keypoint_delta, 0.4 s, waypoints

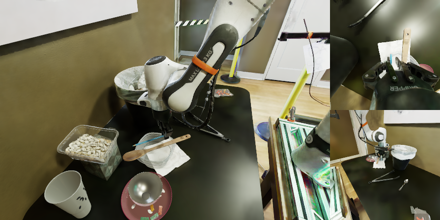R -16 528 503, 7 100 2, 38 -1 -93, 26. Camera 630, -2 61 79, 100 3 0

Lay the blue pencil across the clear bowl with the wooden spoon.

R500465501487500538516500463
